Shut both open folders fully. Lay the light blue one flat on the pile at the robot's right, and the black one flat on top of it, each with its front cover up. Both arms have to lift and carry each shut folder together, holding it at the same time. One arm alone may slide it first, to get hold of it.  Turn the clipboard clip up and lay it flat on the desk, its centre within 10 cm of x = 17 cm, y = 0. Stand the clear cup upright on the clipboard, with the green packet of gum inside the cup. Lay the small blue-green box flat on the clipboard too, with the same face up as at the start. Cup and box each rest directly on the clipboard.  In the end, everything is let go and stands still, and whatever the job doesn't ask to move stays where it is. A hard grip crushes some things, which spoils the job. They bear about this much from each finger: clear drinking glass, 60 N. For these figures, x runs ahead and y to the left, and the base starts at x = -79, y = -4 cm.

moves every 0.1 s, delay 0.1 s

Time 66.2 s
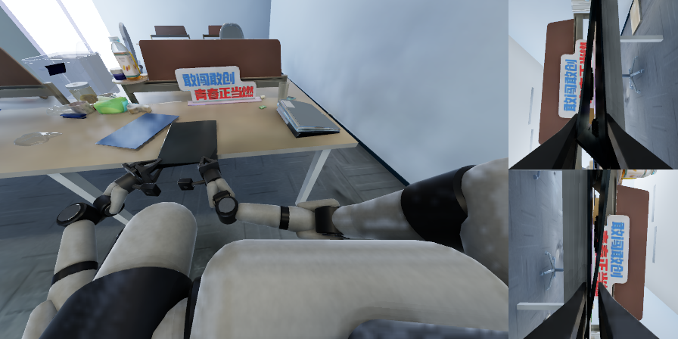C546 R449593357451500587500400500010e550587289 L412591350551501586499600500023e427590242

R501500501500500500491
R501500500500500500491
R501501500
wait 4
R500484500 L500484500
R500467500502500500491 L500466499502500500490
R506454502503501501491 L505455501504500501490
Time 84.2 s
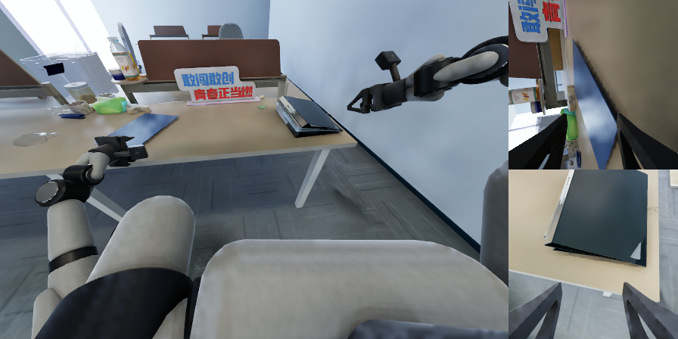C546 R584549373473561574594500535054e618513257 L381581363499531595503595469046e427591246

L480499493502498501500
L482498494502498501500
L480497493502497501500
L485497495502498501500
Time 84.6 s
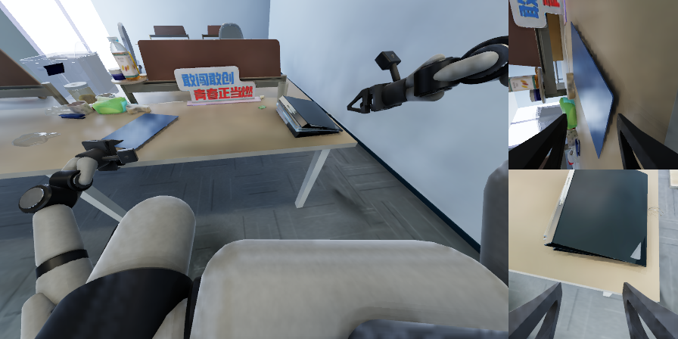C546 R584549373473561574594500535054e618513257 L375582360496531595503595469046e426589246

L487497496
L489496496503499500500
L490494497503499501500
L491496497
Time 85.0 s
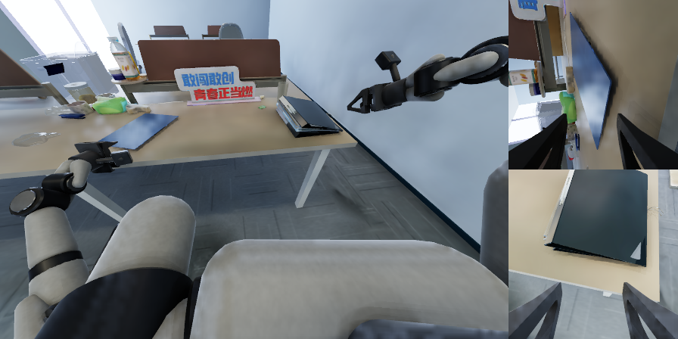C546 R584549373473561574594500535054e618513257 L370582358495530595503595470046e425588246

L491496498502499501500
L491495498
L494495498
L496495499
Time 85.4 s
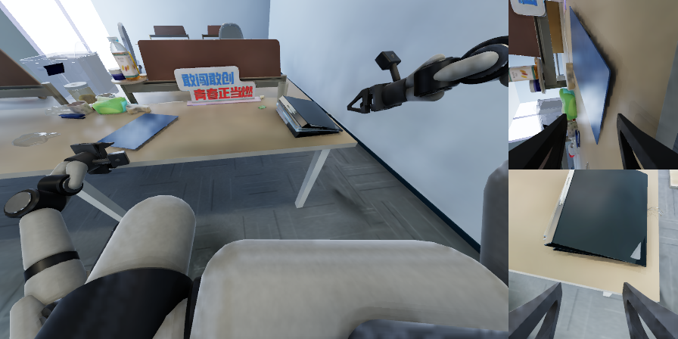C546 R584549373473561574594500535054e618513257 L368583357494530595503595470046e424587246

L498495500
L498496500
L498496500
L498496500
L499497500
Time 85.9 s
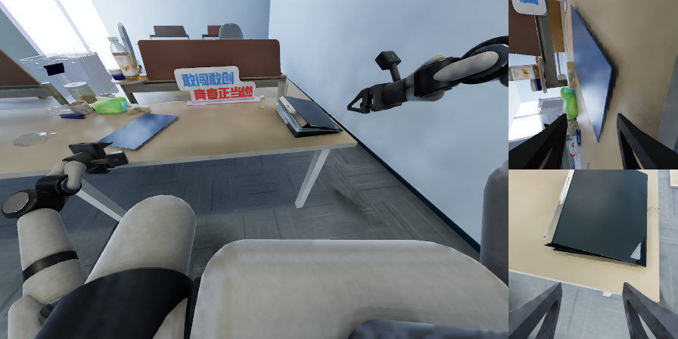C546 R584549373473561574594500535054e618513257 L368582357494529595503596471046e424587246

L499498500
hold
hold
hold
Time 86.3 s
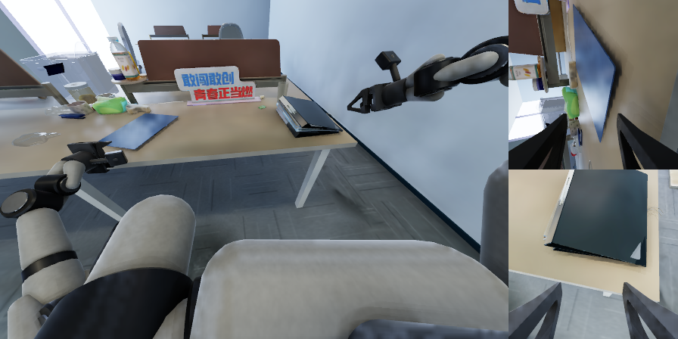C546 R584549373473561574594500535054e618513257 L367581357493528596502596472046e424587247

hold
L503511510
L507520521
L508523522
L504513517
L502506517
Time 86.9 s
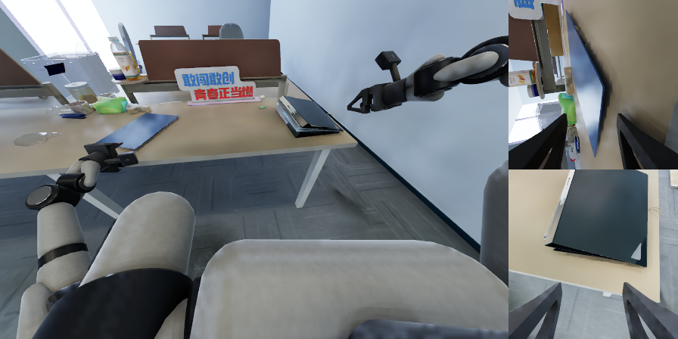C546 R584549373473561574594500535054e618513257 L370587364494529596501596471046e424586250

L505504518
L504503517
L502501515
L504502515
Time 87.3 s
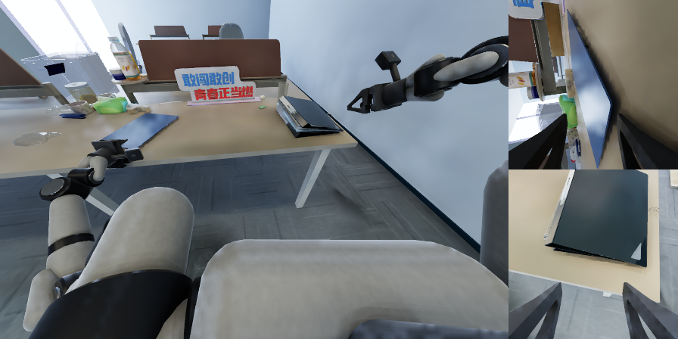C546 R584549373473561574594500535054e618513257 L371587370494528596501596472046e423585254

L502496508503499497487
L499490501506498494487
L498486497508498493476
L499485497508498493484
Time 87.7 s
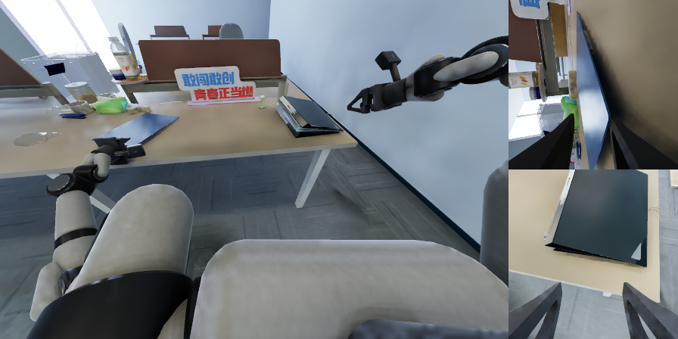C546 R584549373473561574594500535054e618513257 L371585373494524597505597476029e424585256

L501485497508499493474
L502485497508499493485
L501491498505499495500
L502499500502500498500
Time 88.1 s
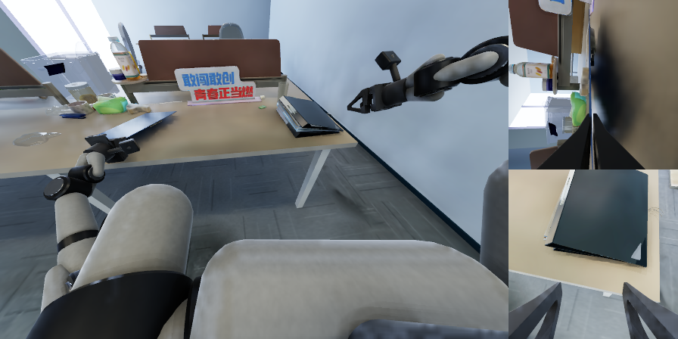C546 R584549373473561574594500535054e618513257 L370579371493515599514598486002e426587256

L502502500
hold
L502501501
hold
L501502500
hold
L504490501500499491499
L506479502499498483499
L508473502499498481499
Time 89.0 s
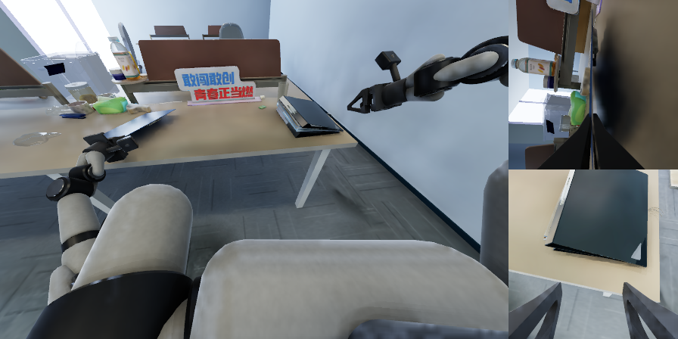C546 R584549373473561574594500535054e618513257 L371576371493514599523597488002e427588257

L509473503499498481499
L511476503499498481499
L513475504499498481499
L517475505498498481499
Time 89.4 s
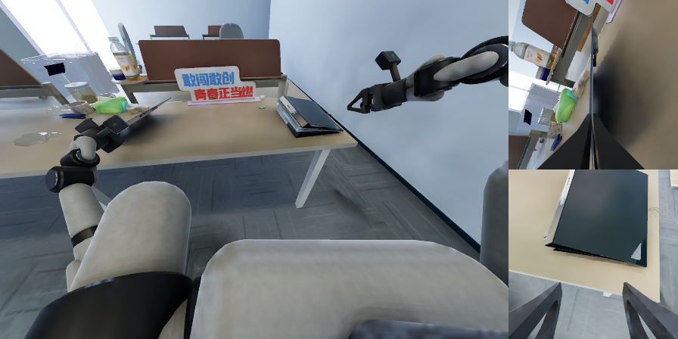C546 R584549373473561574594500535054e618513257 L374565373493517598552585489002e431591260

L520474505498498481499
L524474506497498481499
L525475507497497481499
L527475508497498481499
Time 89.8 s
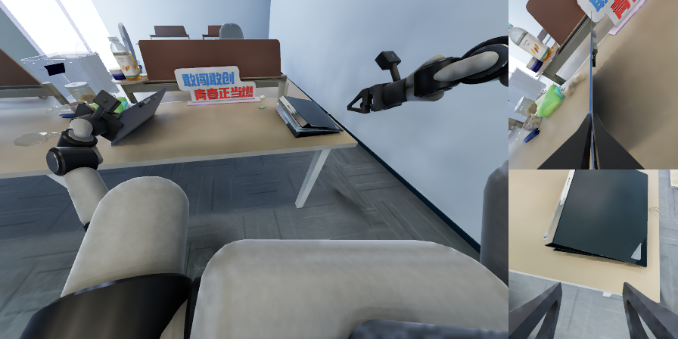C546 R584549373473561574594500535054e618513257 L381555374492522597574566491002e435591266

L528478508498498481499
L527480507498497481499
L528482508498497482499e500490518
L529484508498498481499e500489519
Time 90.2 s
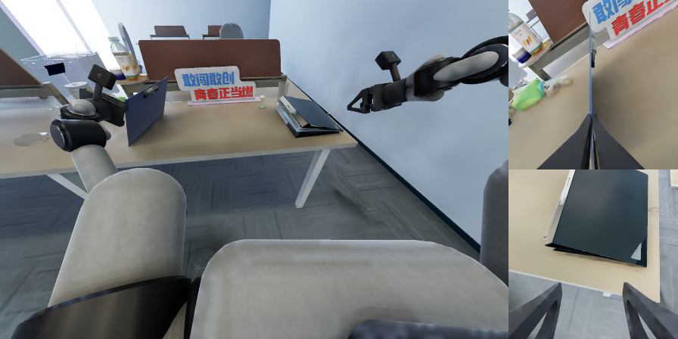C546 R584549373473561574594500535054e618513257 L390548377493526596588546494002e437589273

L528485508499498481499
L527487508499497481499
L528489508500497481499
L527493508500497481498
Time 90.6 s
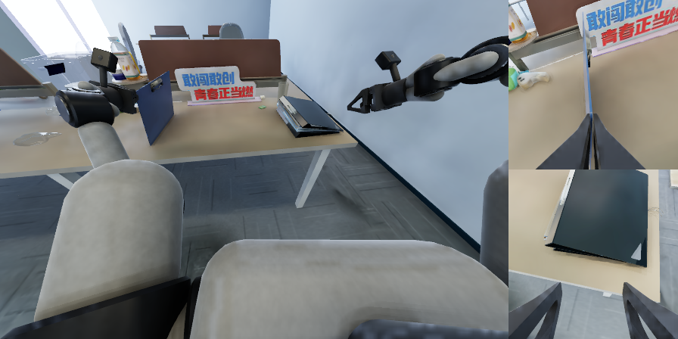C546 R584549373473561574594500535054e618513257 L401543380497530595599517498002e440584282

L526495508500497481498
L527498509501497480498
L528500509501497480498
L529503509501497480498
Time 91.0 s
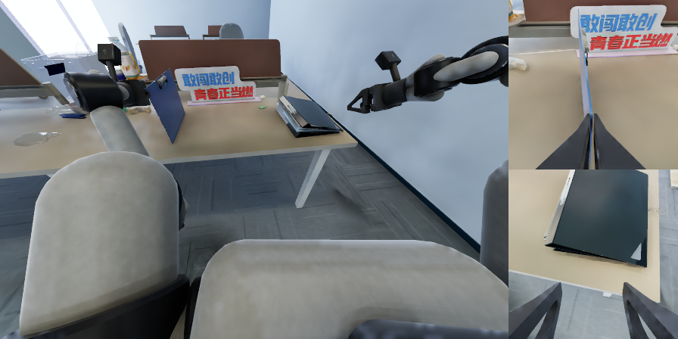C546 R584549373473561574594500535054e618513257 L409542383498530595600493504003e447581290

L529506509501497480498
L528509509502497480498
L527512508502497480498
L523515507502498479498
